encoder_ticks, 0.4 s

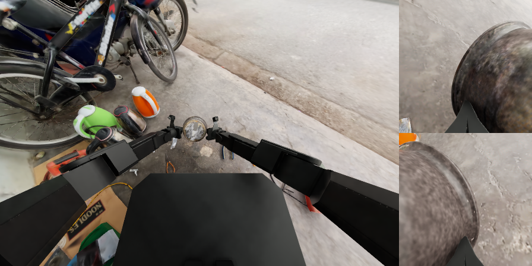R joints -29 13 66 -54 -64 -5 5, 594 -18 112, 62 51 -60, 36 -86 -35, 0. L joints 28 -26 -62 54 65 -9 -4, 602 140 123, 64 -52 -57, -38 -85 36, 0. Torso joints 329. Base. Camera 217 24 752, 49 1 -87, 0 -100 -1
1721,2201,2801,1437,1315,1989,2107,0,2365,1753,1347,2662,2792,1948,2000,0,329,0,0,2048

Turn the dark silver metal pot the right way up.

1716,2174,2821,1539,1393,2067,1917,0,2367,1787,1325,2553,2694,1880,2201,0,329,0,0,2048
